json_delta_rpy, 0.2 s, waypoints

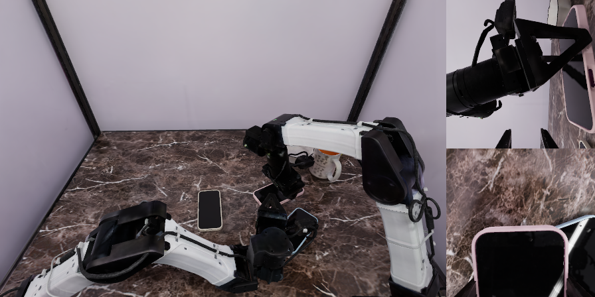R 326 -193 83, 12 -29 -95, -90 -44 2, 75. L 230 -129 142, 98 -17 0, 0 1 -100, 26. Camera -174 -5 666, 77 0 -64, -1 -100 -1

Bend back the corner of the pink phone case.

{"right": {"position": {"x": -8.3, "y": -12.0, "z": 16.1}, "rotation": {"roll": -1.0, "pitch": -0.5, "yaw": -2.2}, "grip": 0.59}, "left": {"position": {"x": 0.9, "y": -1.8, "z": -1.2}, "rotation": {"roll": 0.3, "pitch": 0.0, "yaw": -0.6}}}
